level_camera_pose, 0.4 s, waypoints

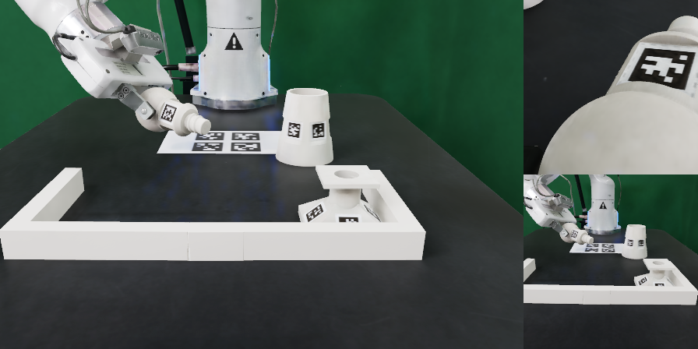R -139 156 673, 69 66 -29, -21 -20 -96, 60. Camera 240, 1 35 94, 100 -2 0
R465539418569566471479480404060

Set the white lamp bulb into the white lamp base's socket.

R474534411568570478532445423019
